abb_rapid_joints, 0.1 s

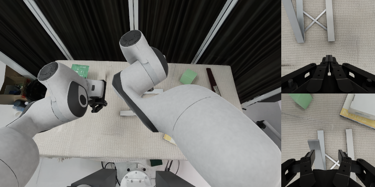R joints 33 16 -9 -112 -14 121 77, 550 -56 195, 2 -27 -96, -100 -1 -2, 50. L joints 22 -7 -27 -146 -30 138 62, 443 169 169, 2 -28 -96, -100 -2 -1, 1. Camera 234 -2 863, 36 0 -93, 4 -100 2
T_ROB_R: MoveAbsJ [33.0,15.9,-9.1,-111.9,-14.4,121.1,77.1], vmax, fine, tool0;
T_ROB_R: g_MoveTo 49.9;
T_ROB_L: MoveAbsJ [21.9,-7.3,-27.2,-146.5,-30.2,138.5,61.9], vmax, fine, tool0;
T_ROB_L: g_MoveTo 1.0;

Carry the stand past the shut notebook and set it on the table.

T_ROB_R: MoveAbsJ [30.9,0.8,-7.8,-133.8,-4.0,133.4,66.7], vmax, fine, tool0;
T_ROB_R: g_MoveTo 50.1;
T_ROB_L: MoveAbsJ [25.4,-15.5,-25.4,-147.6,-21.1,131.5,58.1], vmax, fine, tool0;
T_ROB_L: g_MoveTo 0.0;
